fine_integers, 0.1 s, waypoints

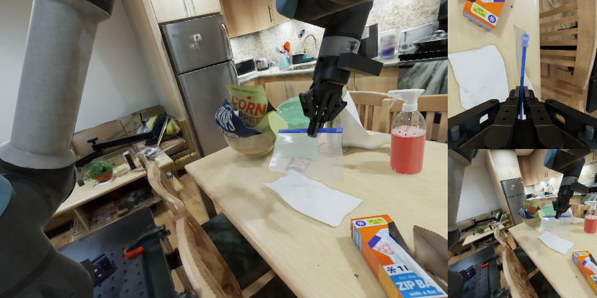R 614 -23 247, -43 7 -90, -90 10 43, 4. Camera 229 -387 457, 35 86 -38, 86 -46 -24
61403,-2257,24746,18777,-21044,-5040,365

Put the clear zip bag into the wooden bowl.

63900,1755,29616,20876,-20839,-4873,19
